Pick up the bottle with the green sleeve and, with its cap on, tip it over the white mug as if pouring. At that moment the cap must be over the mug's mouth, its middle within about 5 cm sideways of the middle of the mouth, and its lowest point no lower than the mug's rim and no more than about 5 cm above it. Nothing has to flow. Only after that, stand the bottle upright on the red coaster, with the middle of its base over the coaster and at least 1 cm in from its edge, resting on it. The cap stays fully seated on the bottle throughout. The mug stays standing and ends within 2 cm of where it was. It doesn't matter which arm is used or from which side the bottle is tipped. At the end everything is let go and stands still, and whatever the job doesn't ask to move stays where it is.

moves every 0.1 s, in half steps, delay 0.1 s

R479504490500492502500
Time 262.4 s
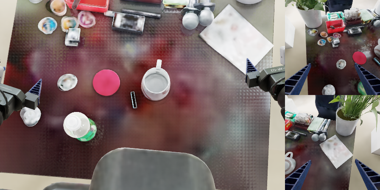C579 R581724321485560578598499520104e602695205 L419727308525561575595499469103e394697193

R458510479502486502500
R429516464504478504500
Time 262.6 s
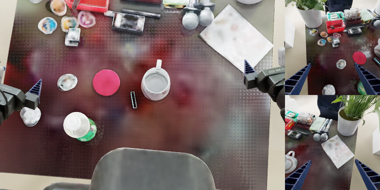C579 R578725319481560578597499524104e602695204 L419727308525561575595499469103e394697193

R404520450504470506500
R395524440504464506500
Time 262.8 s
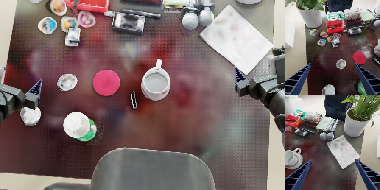C579 R570726315473558577594499533104e601695200 L419727308525561575595499469103e394697193

R392524437504464506500
R392524435503464508500
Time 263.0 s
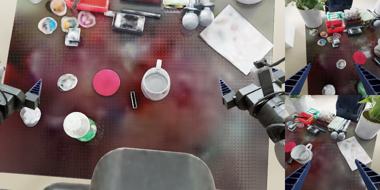C579 R559729309462556574589500546104e600695196 L419727308525561575595499469103e394697193

R388520433505462508500
R392522435504464506500
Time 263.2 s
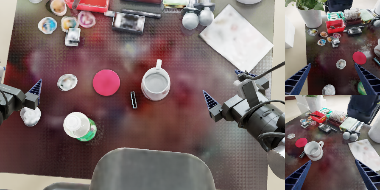C579 R545731301448553568580501560104e599694192 L419727308525561575595499469103e394697193

R392522433503464508500
R390522435505464508500
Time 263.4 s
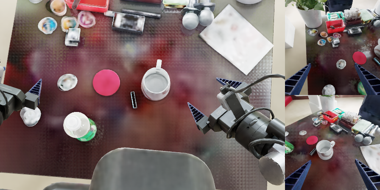C579 R536733296441551563573501568104e599694191 L419727308525561575595499469103e394697193

R390524437504464506500
R387524441505464508500
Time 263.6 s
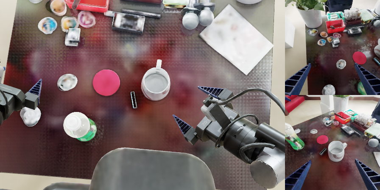C579 R525736289432549555563501577104e598695191 L419727308525561575595499469103e394697193

R387526445505464508500
R387530447502466506500
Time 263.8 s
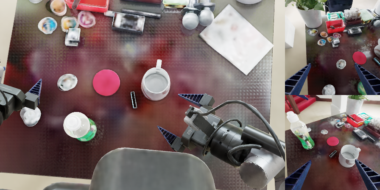C579 R513738284424546546552501585104e596698193 L419727308525561575595499469103e394697193

R385532449502468506500
R384536453502476506500
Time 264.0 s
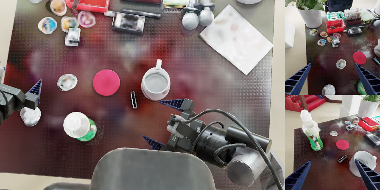C579 R502741278418544537541500591104e593702197 L419727308525561575595499469103e394697193

R382540457502480504500
R395536464500486502500e452538528
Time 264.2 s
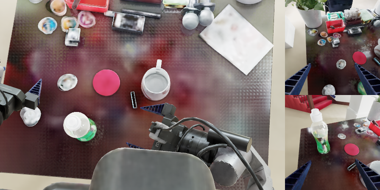C579 R490745274415542531534499594104e588707199 L419727308525561575595499469103e394697193

R410532473498492502500e458530526
R434524481
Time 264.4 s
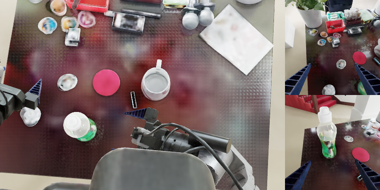C579 R479749271413541528530500595104e583710202 L419727308525561575595499469103e394697193

R455516488
R480508496
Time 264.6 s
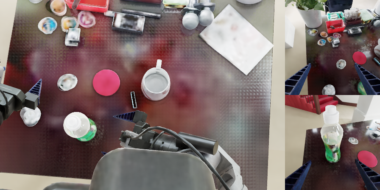C579 R473751269413541526529500596104e579713203 L419727308525561575595499469103e394697193

R492502497
hold
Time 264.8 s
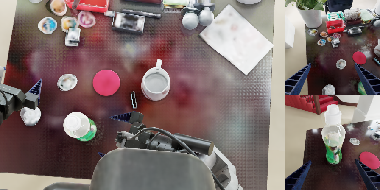C579 R472752269413541526529500596104e577713202 L419727308525561575595499469103e394697193

Re507498507
Re507498507
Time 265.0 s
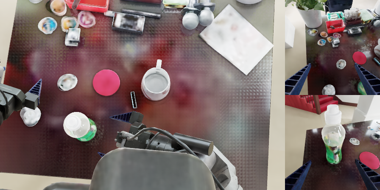C579 R471752269413541526529500596104e577713203 L419727308525561575595499469103e394697193

hold
hold
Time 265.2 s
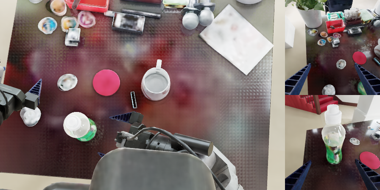C579 R471752269413541526529500596104e578713203 L419727308525561575595499469103e394697193

hold
R484506505
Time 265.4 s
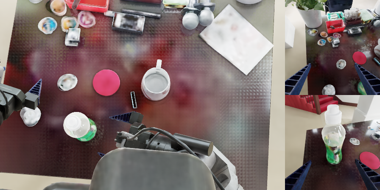C579 R471752269413541526529500596104e577713203 L419727308525561575595499469103e394697193

R471512512
R451518518
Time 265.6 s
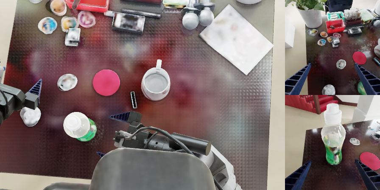C579 R469753270413541527529500596104e576714204 L419727308525561575595499469103e394697193

R440524521
R433526520
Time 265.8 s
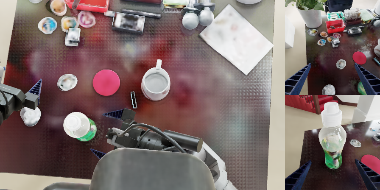C579 R464755272413541527529500596104e571716206 L419727308525561575595499469103e394697193

R434528522e456514546
R449524516e471508542
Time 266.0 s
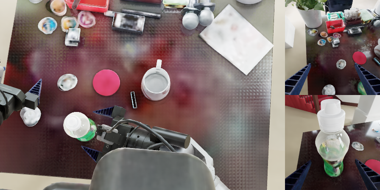C579 R457757274413541527529500596104e565718210 L419727308525561575595499469103e394697193

R463518511
R476512506500500498484
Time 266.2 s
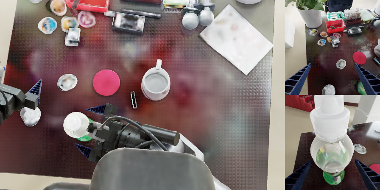C579 R452760276413541526529500596104e562719214 L419727308525561575595499469103e394697193

R486506503502500500484
R494504500500500500460e507498515
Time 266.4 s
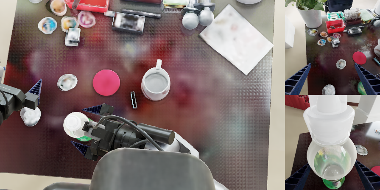C579 R450761276413541527529500596093e560719215 L419727308525561575595499469103e394697193

R498502500500500500460e509498515
R500500500502498500460
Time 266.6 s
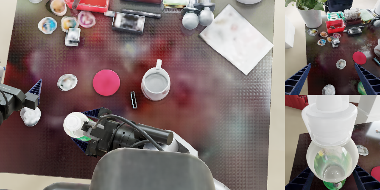C579 R449761276413541527530500596070e560719216 L419727308525561575595499469103e394697193

R500500500500500500460
R502500500500500500460
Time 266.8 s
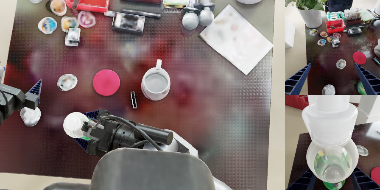C579 R449761276413541527529500596065e561719216 L419727308525561575595499469103e394697193

R502500500500500500460
R502484500
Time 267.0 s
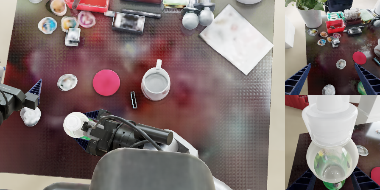C579 R449761276413541527529500596065e561719216 L419727308525561575595499469103e394697193

R500466500
R502430504
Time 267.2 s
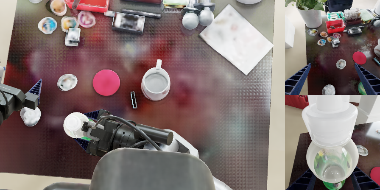C579 R450759276413542526529500596065e561719216 L419727308525561575595499469103e394697193

R504404506
R507412509e514496521
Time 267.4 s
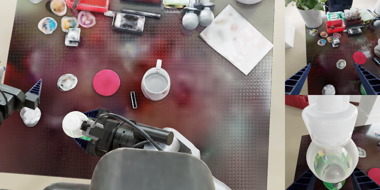C579 R450752276413542526529500596065e561719216 L419727308525561575595499469103e394697193

R509432511e521494530
R506466505
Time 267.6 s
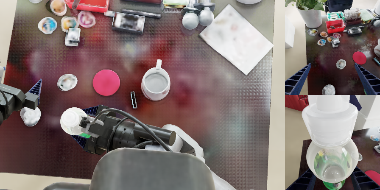C579 R451744277413541527530501596065e562719217 L419727308525561575595499469103e394697193

R500486504
hold
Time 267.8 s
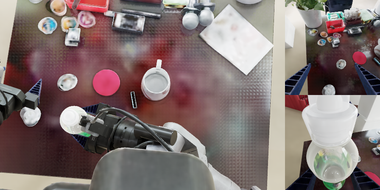C579 R451741277413541527529500596065e563718219 L419727308525561575595499469103e394697193

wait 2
R523498512496502500490
R546498522492504503490
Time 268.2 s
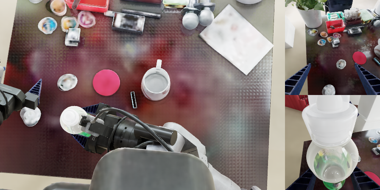C579 R453741278413541526529502596065e565718219 L419727308525561575595499469103e394697193

R561498533477512510490
R565496537461518517490
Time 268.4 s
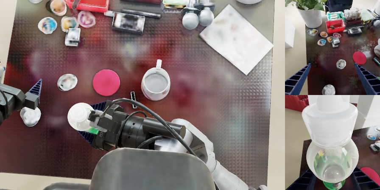C579 R458741280412541526531507595065e568717220 L419727308525561575595499469103e394697193

R565500539453524518490
R559504535449524520490
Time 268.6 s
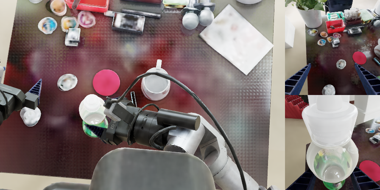C579 R464741283412539526537524590065e572716220 L419727308525561575595499469103e394697193

R554508528447524520490
R557512529445524519490
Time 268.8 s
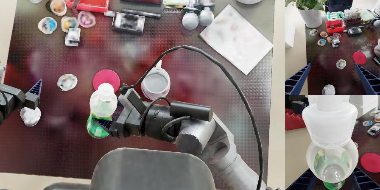C579 R470741287411537526541544580065e574715220 L419727308525561575595499469103e394697193

R552510526445522521490
R555514530445522521490
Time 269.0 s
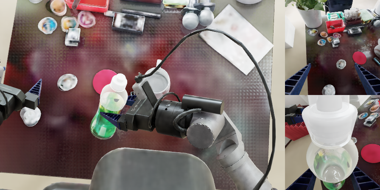C579 R475741289410535526543563565065e576714219 L419727308525561575595499469103e394697193

R550516524445522521490
R544516522445522521490
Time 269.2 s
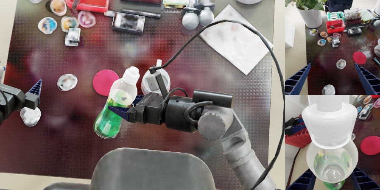C579 R480743292409533526542578547065e577714219 L419727308525561575595499469103e394697193

R536516517445520521490
R529514516444520521490
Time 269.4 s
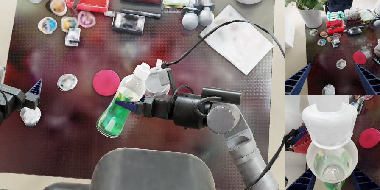C579 R485745294409531527537591521065e577714220 L419727308525561575595499469103e394697193

R521512512444518523490
R517512511446518523490
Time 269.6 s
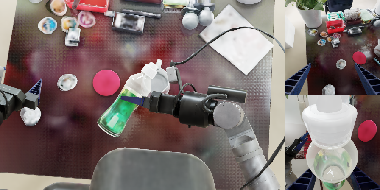C579 R487745295408529526532595504065e576714220 L419727308525561575595499469103e394697193

R511512507449516520490
R504508502453514518490
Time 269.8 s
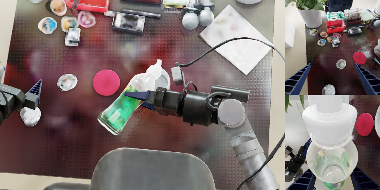C579 R489747296408527527523596483065e576714220 L419727308525561575595499469103e394697193

R500504500463510515490
R500502500471508512490
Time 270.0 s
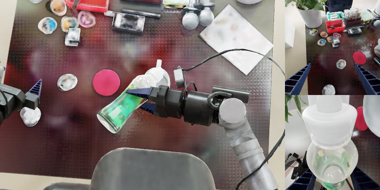C579 R489747296407526527516593467065e575714220 L419727308525561575595499469103e394697193

R500500500479506508490
R500500500486504505490
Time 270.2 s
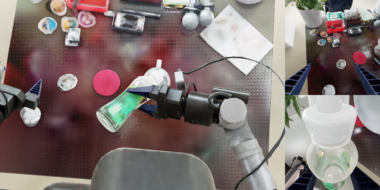C579 R489748296407525527512590458065e575715220 L419727308525561575595499469103e394697193

R500500500492502503490
hold
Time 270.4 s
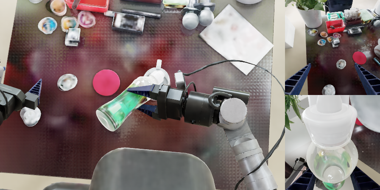C579 R489748296407525527510588453065e575715220 L419727308525561575595499469103e394697193

hold
hold
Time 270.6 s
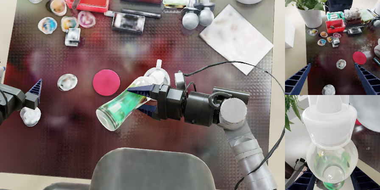C579 R489748296407525527510588453065e575715220 L419727308525561575595499469103e394697193

R498496500512496497490
R498492500521494492490
R496486502537490487490
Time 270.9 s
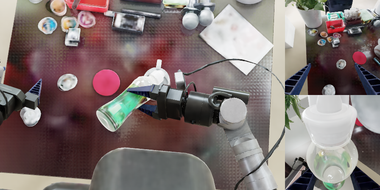C579 R489747296407525527513591460065e575715220 L419727308525561575595499469103e394697193

R494482504549488482490
R491480509552488478490
